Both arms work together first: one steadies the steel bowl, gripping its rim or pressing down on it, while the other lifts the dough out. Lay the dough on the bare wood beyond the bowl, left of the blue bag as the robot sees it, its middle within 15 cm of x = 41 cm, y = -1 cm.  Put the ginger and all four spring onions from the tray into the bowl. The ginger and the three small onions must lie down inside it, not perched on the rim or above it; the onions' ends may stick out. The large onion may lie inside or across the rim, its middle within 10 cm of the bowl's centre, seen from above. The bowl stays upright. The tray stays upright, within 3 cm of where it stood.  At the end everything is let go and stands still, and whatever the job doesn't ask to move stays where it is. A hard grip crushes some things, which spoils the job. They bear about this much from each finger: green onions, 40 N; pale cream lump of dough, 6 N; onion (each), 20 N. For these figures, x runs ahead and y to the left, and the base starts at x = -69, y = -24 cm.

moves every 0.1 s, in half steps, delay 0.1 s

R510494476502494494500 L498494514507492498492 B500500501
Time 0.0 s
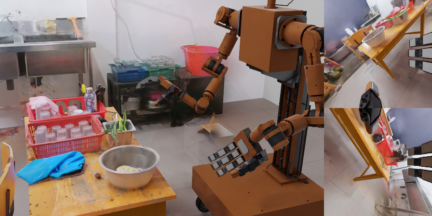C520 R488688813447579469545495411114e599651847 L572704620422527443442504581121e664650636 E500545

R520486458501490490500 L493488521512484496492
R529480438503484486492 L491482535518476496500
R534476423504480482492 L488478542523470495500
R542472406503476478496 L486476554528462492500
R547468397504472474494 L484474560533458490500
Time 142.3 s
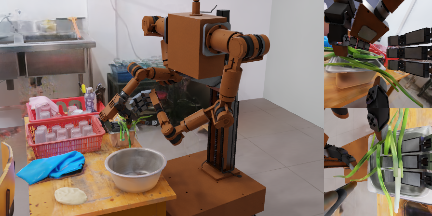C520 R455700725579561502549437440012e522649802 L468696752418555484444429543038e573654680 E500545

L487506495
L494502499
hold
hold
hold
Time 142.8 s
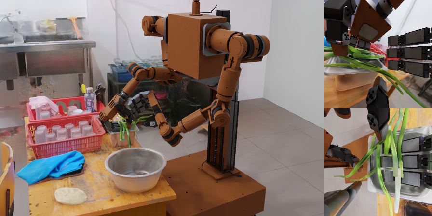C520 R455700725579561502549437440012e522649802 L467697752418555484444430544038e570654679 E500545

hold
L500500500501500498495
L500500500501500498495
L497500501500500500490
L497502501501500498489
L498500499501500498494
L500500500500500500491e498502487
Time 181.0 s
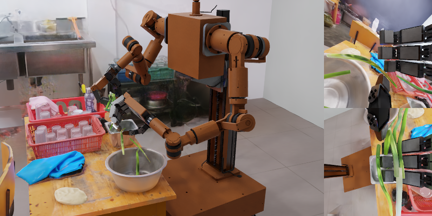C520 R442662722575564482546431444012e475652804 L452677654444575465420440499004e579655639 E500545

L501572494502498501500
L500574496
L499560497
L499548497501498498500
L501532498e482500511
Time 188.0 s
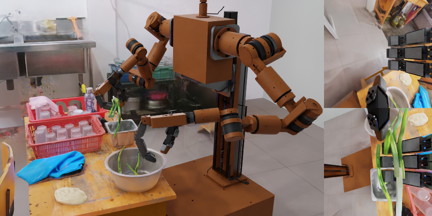C520 R449662701575564482546431444012e481652783 L498659569519597485436501423037e629639593 E500545

B503519500
B503519500
B503519500
B503519500
B503519500
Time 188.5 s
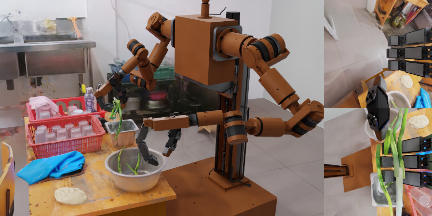C520 R451662695575564482546431444012e483652777 L500659563519597485436501423037e631639587 E500545

B503519500
B503519500
B503520500
B503520500
B503520500
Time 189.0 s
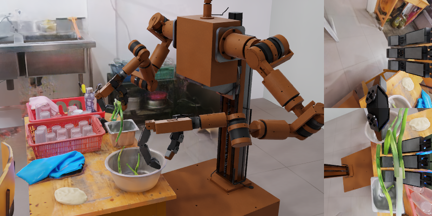C520 R453662689575564482546431444012e485652771 L502659557519597485436501423037e633639581 E500545

B503519500
B503519500
B503519500
B503519500
B503519500
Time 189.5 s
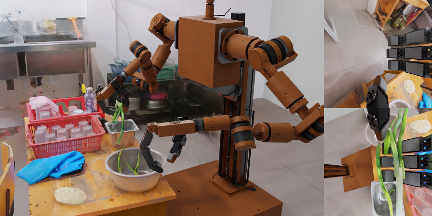C520 R455662683575564482546431444012e487652765 L504659551519597485436501423037e635639575 E500545

B503519500
B503519500
B503519500
B503520500
B503520500
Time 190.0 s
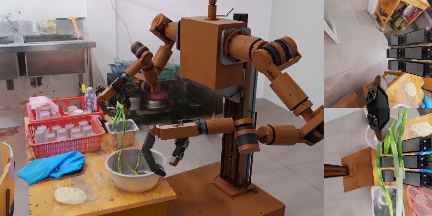C520 R457662677575564482546431444012e489652759 L506659545519597485436501423037e637639569 E500545

B503520500
B503519500
B503519500
B503519500
B503519500
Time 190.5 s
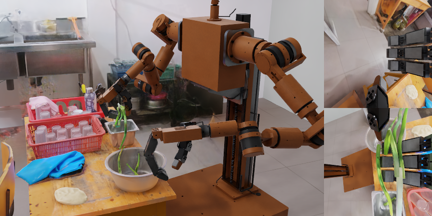C520 R459662671575564482546431444012e491652753 L508659539519597485436501423037e639639562 E500545

B503519500
B503519500
B502514500
B501510500
B500505500
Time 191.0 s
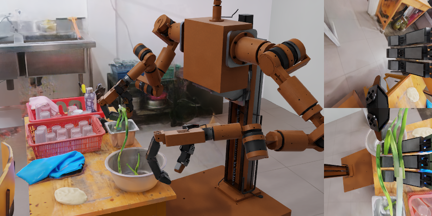C520 R461662665575564482546431444012e493652747 L510659533519597485436501423037e641639557 E500545

hold
hold
hold
R514502483498490499500
R528502468498480499500
R538504455500472500500
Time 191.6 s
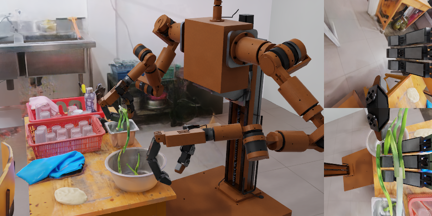C520 R463662663576564486548431446012e493651746 L510659533519597485436501423037e641639556 E500545

R544506447500468500500
R549506443498464499500e475490490
R551508439498460499500e467486490
R547510442497458501500
R546510444497460501500
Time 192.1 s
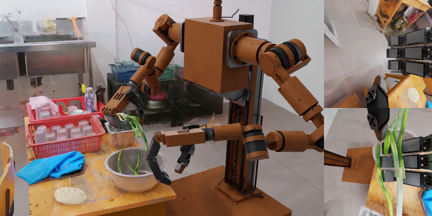C520 R476664648576564511563430465012e489649743 L510659533519597485436501423037e641639556 E500545

R543510449497464501500
R538512455497466501500
R525514468497470501500e469488498
R516514479496474502500e465490505
R507524492497480505500
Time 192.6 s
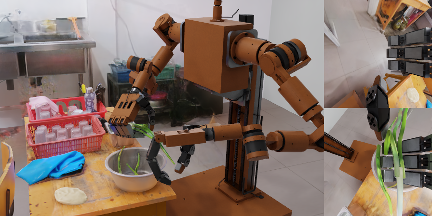C520 R485667637568565533571431489012e485646741 L510659533519597485436501423037e641639556 E500545

R501534498497484505500
R497546501495484504500
R496558502495486504500
R498566503494488506500
R498570503493490505500
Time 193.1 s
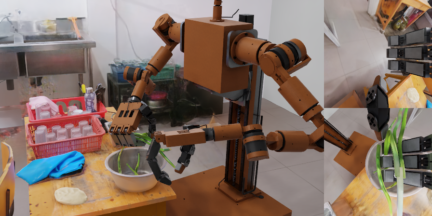C520 R485678636559570540576435503012e482649747 L510659533519597485436501423037e641639556 E500545

R496564502494492503500
R498560503495496504500e496510530
R499554502495498504500
R499552502496498502500
R500552500495500501500
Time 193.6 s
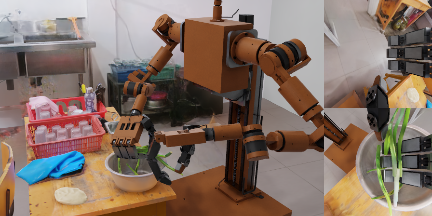C520 R484694637554574539577438511012e483652756 L510659533519597485436501423037e641639556 E500545

R500552500495500501500
R502550501495500501500
R502544501
R501538503497500501500
R501534503
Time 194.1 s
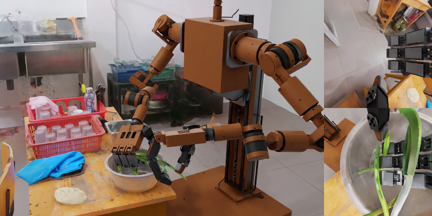C520 R484704635553578534579440515012e486654760 L510659533519597485436501423037e641639556 E500545

R502524504
R501516505
R501514505
R503510506
R503510506
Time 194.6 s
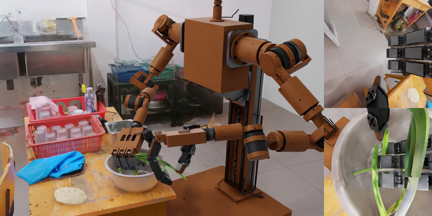C520 R484707634552579533579441516012e486655760 L510659533519597485436501423037e642639557 E500545

R501510505
R501508505
R501508505 B500501494
R501508505 B500501492
R504508505 B500501490
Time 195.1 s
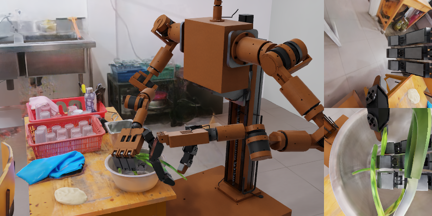C520 R484708634550579535580442517011e485655759 L512659532520597485437501422037e644639557 E500545

R504506505 B500501488
R505506503 B500501486
R505506503 B500501485
R505506503 B500501483
R505506503 B500501482
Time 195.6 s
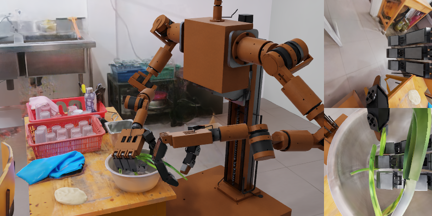C520 R484707632549579536580442518012e484655758 L515659531520597486439501421037e645639558 E500545

R500500500500500500500 B500500500
R500500500500500500500
R506504509
R502496504
R501494506
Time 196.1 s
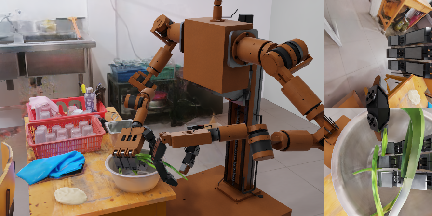C520 R485706632550579535579442518012e484655758 L514659531520597485438501421037e645639558 E500545

R501494503
hold
hold
hold
R502498501
R502496501
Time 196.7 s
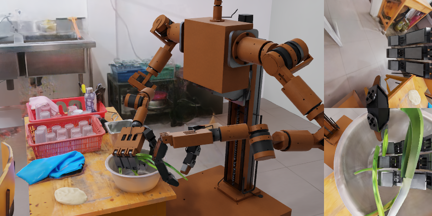C520 R485706633550579536579442518012e484655758 L515659531520597486439501421037e646639559 E500545

R502494501
R502492501
R501492506499498502511
R501494510499498506511
R499498516498496511512
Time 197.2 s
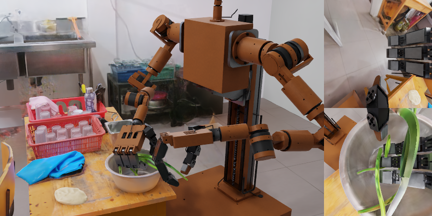C520 R485703634549580536580443519021e484655759 L515659531520597486439501421037e646639559 E500545

R501498522497494512510
R501498522494494513514
R499498521493492515512
R499498513492494509514
R499498509491496506511
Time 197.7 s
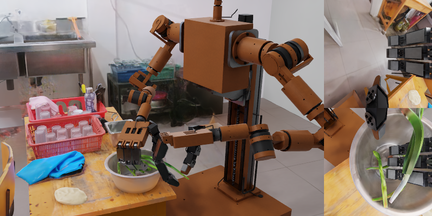C520 R485702638538586534584453526049e484656766 L515659531520597486439501421037e646639559 E500545

R499498506491496504514
R498496503491494504513
R498496503491494504515
R499496502492496502512
R500496500493496500511
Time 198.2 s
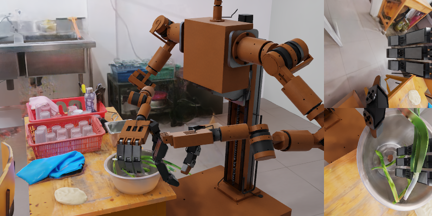C520 R485702640533590529585459533078e482656772 L515659531520597486439501421037e646639559 E500545

R500498500493496500508
R498496499494496501509
R500496500494496501509
R498498499494496501507
R498498499496496502506
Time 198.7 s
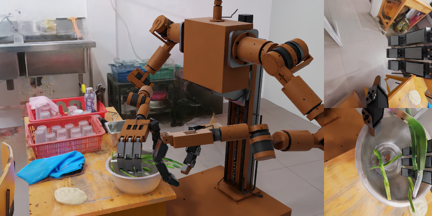C520 R485701640531592525584461539096e479656774 L515659531520597486439501421037e646639559 E500545

R498492499497498501500
R498488499496500500500
R499474497494500501500
R499458497
R499446497496500502500
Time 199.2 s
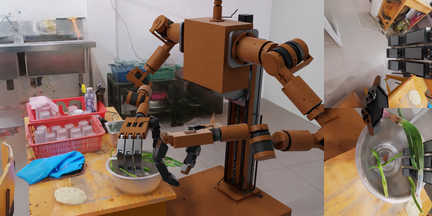C520 R485696640530593522583463541100e478655775 L515659531520597486439501421037e646639559 E500545

R498436496494500501500
R498432496
R498432496496500500500
R497436498
R497444498497500501500
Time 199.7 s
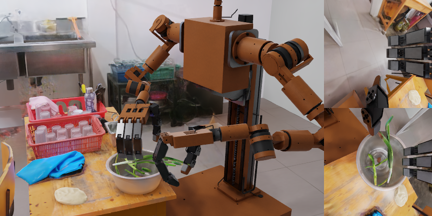C520 R484677639529594518584466543100e474653776 L515659531520597486439501421037e646639559 E500545

R471452513497504501500
R446456530497508501500
R411458553500514500500
R386462570502518501500e443462568
R385466570502518501500e445458569
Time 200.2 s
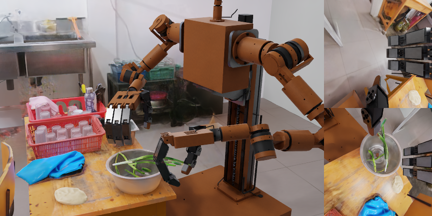C520 R471666646531594514586466537100e468650780 L516659531520597486439501421037e646639559 E500545

R393472565502516501500
R435484540500510500500
R472494518
R491498506
hold
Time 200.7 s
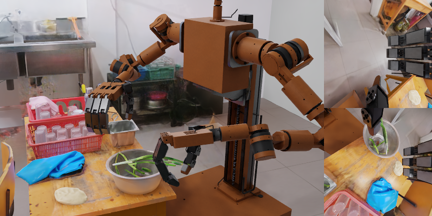C520 R452661658532594512590466528100e460643792 L515659531520597486439501421037e646639559 E500545

hold
hold
hold
hold
hold
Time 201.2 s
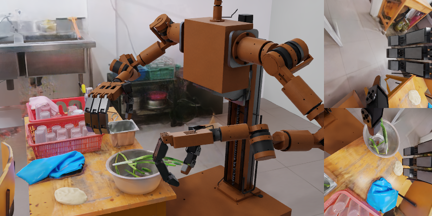C520 R451660658532594512590466528100e460642792 L515659531520597486439501421037e646639559 E500545

hold
hold
hold
hold
hold
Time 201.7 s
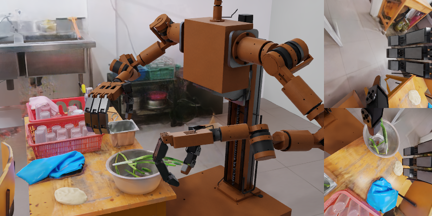C520 R451660658532594512590466528100e460642792 L515659531520597486439501421037e646639559 E500545

hold
hold
hold
hold
hold
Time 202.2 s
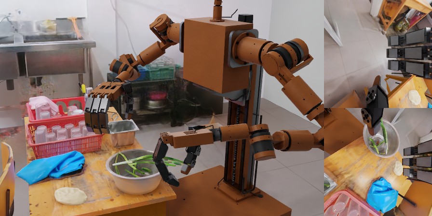C520 R451660658532594512590466528100e460642792 L515659531520597486439501421037e646639559 E500545

done
